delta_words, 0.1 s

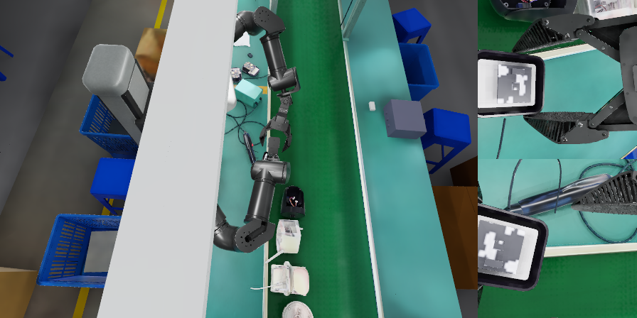R 140 1170 469, 3 90 44, 100 1 -9, 70. L 162 1147 532, -22 71 -67, -95 0 31, 92. Camera 1368, 0 92 39, 100 0 0

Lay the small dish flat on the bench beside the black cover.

R right 3 up 1 away 3 ccw 1 tipright 1 close 41 L left 2 down 6 near 6 tipaway 0 close 1
